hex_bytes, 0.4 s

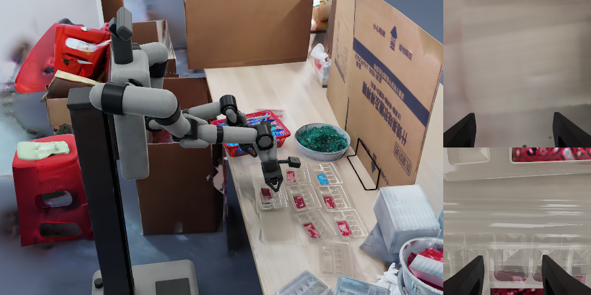R 204 1220 1523, 24 97 2, 8 0 -100, 39. L 133 1175 1692, 43 90 -1, -2 0 -100, 51. Base. Camera 1283, 0 56 83, 100 0 0

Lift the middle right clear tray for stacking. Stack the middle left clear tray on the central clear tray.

8488B555D86193D6AE6B98008008008008008006D4800800803
